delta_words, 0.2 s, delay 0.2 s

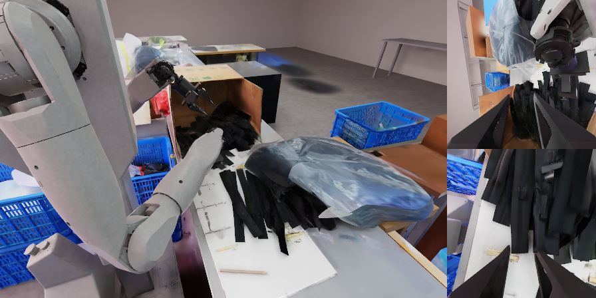R -76 612 794, -22 91 35, 85 0 53, 41. L -57 346 824, 73 68 -2, -67 71 -24, 43. Camera 628, 0 54 84, 100 0 0

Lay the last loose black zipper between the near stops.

R down 4 tipaway 0 open 2 L right 0
